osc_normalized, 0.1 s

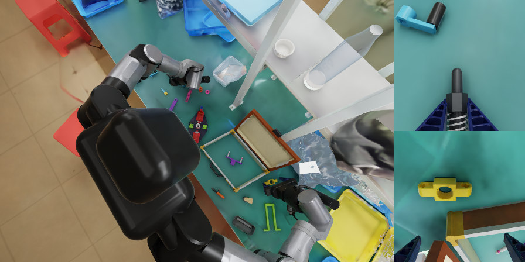R 399 -359 88, 6 25 -97, -96 29 2, 87. L 328 454 17, -20 67 -71, 96 29 0, 22. Camera 118 -109 1044, 13 19 -97, 81 -58 0

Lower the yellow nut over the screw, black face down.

[0.024, -0.035, -0.048, -0.027, 0.001, -0.024, -0.71, 0.000, 0.000, 0.000, 0.000, 0.000, 0.000, 1.00]
